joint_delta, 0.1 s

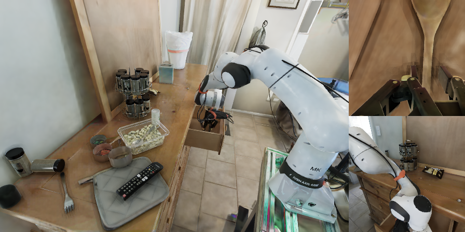R joints -17 62 -27 -95 48 136 -20, 459 -398 -234, -2 17 -99, 78 62 9, 35. Camera 234 599 505, 38 -76 -53, -88 -47 5

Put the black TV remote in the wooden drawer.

R505487494490497495504499
